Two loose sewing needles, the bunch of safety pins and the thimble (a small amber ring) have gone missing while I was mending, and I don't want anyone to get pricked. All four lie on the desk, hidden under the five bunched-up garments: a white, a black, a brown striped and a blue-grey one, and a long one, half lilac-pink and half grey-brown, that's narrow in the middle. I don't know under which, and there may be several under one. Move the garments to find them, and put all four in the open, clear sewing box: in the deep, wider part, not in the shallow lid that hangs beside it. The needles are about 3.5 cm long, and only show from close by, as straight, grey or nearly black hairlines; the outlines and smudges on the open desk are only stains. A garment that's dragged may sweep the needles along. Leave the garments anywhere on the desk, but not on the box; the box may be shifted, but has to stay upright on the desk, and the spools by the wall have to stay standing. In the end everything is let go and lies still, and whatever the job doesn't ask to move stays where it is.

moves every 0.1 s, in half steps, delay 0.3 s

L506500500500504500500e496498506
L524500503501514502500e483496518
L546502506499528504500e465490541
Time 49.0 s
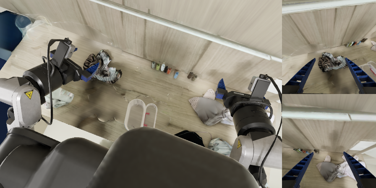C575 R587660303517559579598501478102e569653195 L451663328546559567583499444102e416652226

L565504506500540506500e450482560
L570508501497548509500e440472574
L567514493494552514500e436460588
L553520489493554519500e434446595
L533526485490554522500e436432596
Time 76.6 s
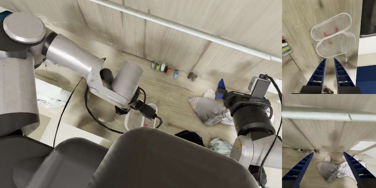C575 R587660303517559579598501478102e569653195 L488696290499600499451499413025e431597305

L381482522496492501500e396452445
L380478518498492501500e401450433
L383474508500492500500e408448424
L389470502502492499500e419446417
L398470495502492499500e433448415
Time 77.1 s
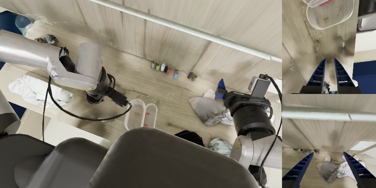C575 R587660303517559579598501478102e569653195 L460691298498600496455496411025e407587295

L409472491504492499500e446452418
L424474491504494499500e459458425
L438476491504496499500e472464438
L456482493e483474453
L475490493e491486471
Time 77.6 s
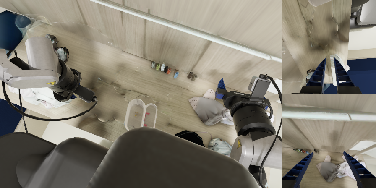C575 R587660303517559579598501478102e569653195 L433683298499600498460498409025e389574275

L490498495e496496489
hold
hold
hold
hold
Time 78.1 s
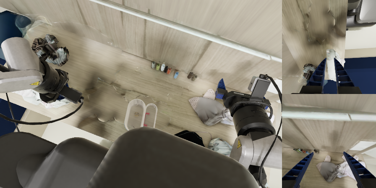C575 R587660303517559579598501478102e569653195 L427681297499600500461499408025e386569266

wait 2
L496500501e499500498
L482502504498498501500e498498494
L461506508496496501500e496494489
L441508513496494501500e494492483
L424508512496494499500e495490478
L414506513496492499500e495488477
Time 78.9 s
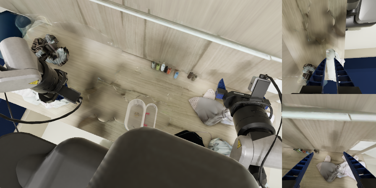C575 R587660303517559579598501478102e569653195 L425681297500600499461499408025e385569265

L404504516498492501500e495488477
L402500517503492501500e496488476
L404496516505492503500e497486478
L414494513505494503500e498488482
L432492509503494503500e500490487
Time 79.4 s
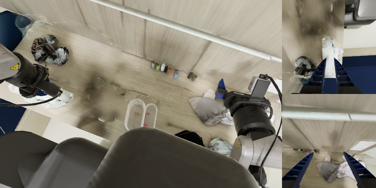C575 R587660303517559579598501478102e569653195 L406682301501600496463497407025e384567260

L455494504503496503500e499494492
L480498502e501498496
L494500500
hold
hold
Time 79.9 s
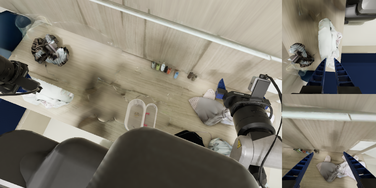C575 R587660303517559579598501478102e569653195 L390680303500600500466500406025e384564257

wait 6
L498506501500500500518
L496512501500500500518
L496516501498500501528
L496516501498500501519
L498516501500500500529
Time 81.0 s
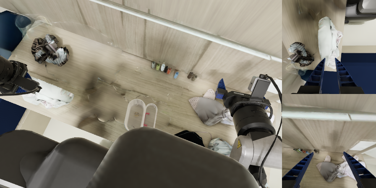C575 R587660303517559579598501478102e569653195 L389681304500600501467501406037e384564257

L498518501500500500520
L498518501500500500529
L498516501500500500519
L497522499498500501515
L498528501498500501506
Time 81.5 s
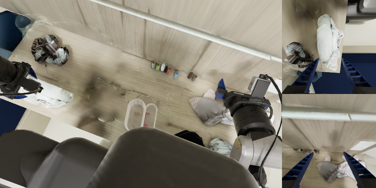C575 R587660303517559579598501478102e569653195 L389685305500600500467500406082e384566260

L499524498
L499524498
L499528498
L499532498
L499530496
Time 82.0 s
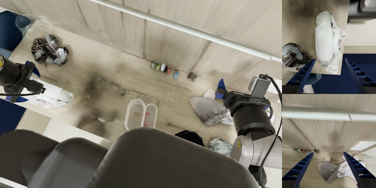C575 R587660303517559579598501478102e569653195 L388690305499600500467500405101e384569263

L499530496
L499530496
L499532496
L499530498
L501530497
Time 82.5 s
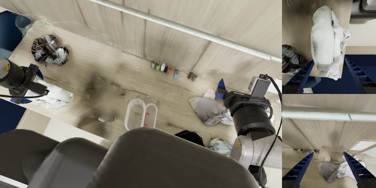C575 R587660303517559579598501478102e569653195 L388698305499600500467500405101e385573268

L501530497
L499532496
L499530496
L499530496
L501530497e497526505
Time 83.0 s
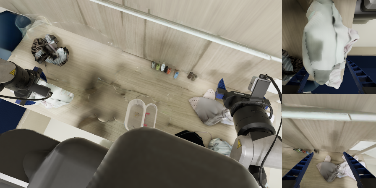C575 R587660303517559579598501478102e569653195 L388705305499600500467500405101e386577272

L501530496e496528501
L501528496
L498520494
L503516501
L503518501
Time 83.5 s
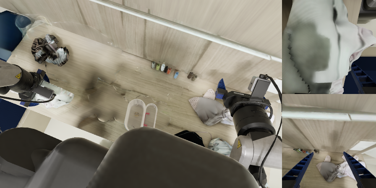C575 R587660303517559579598501478102e569653195 L388712305499600500467500405101e387583274

L502520499
L499518498
L499516496
L501514497
L501514497
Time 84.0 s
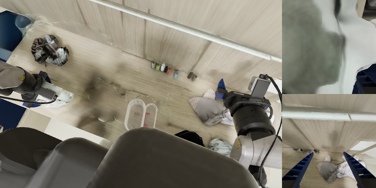C575 R587660303517559579598501478102e569653195 L388717305499600500467500405101e387587275

L501508497
L501504497500500500460
L501502497500500500460
L501502497499502498460
L504502499499502498460
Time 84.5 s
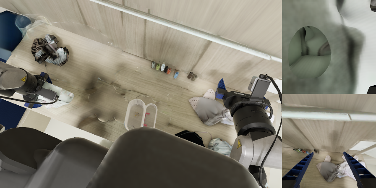C575 R587660303517559579598501478102e569653195 L388719305499600500468500405095e388589276

L504502499500500500460
L504502499500500500460
L503502497
L503490497
L504480499
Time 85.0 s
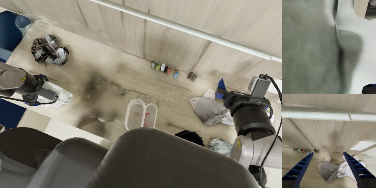C575 R587660303517559579598501478102e569653195 L388719305499600500468500405080e387589276

L506472498
L504478501502500499460
L503488503502500499460
L505496503499502498460
L505498503
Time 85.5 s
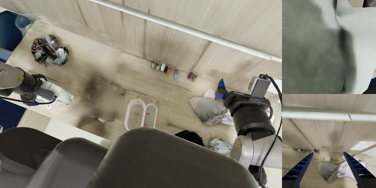C575 R587660303517559579598501478102e569653195 L388715304499600500468499405078e387586275

L501500504
hold
hold
hold
hold
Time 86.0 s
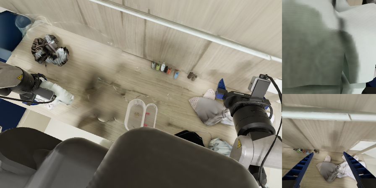C575 R587660303517559579598501478102e569653195 L388714305500600500467500406078e386583273

L509464508e497474490
L521400514e491430467
L526382521e493420458
L516434516e496456474
L507484502
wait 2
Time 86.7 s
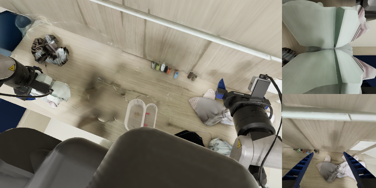C575 R587660303517559579598501478102e569653195 L391697307500600500467500406078e386574269

hold
hold
hold
hold
hold
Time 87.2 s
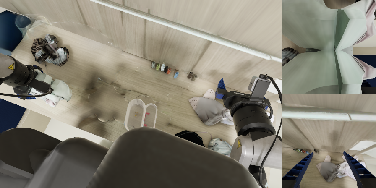C575 R587660303517559579598501478102e569653195 L392697307500600500467500406078e386574269

hold
L508502504e501504504
L528510510497498499490e504514513
L561520518496498495490e509530529
L589526534496498493490e515542541
L608528541494496496490e523552553
L629526547494496496490e534558560
L642520549497496497490e546558565
L649512551500496500490e557556568
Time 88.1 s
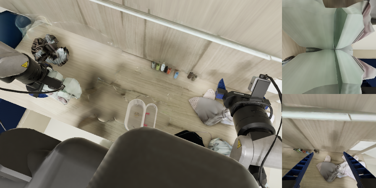C575 R587660303517559579598501478102e569653195 L407702311502600495471496404078e389581277

L650504548501496502490e568550566
L649496546503496501490e572544561
L639488539507496502490e573536552
L624484534509496501490e570526542
L605482525507496502490e564520534
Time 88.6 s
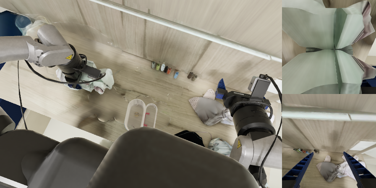C575 R587660303517559579598501478102e569653195 L439706321502600494476494403078e401593291

L578484519507496502490e550514526
L550490513e532508515
L521496506e514504506
L505498503
hold
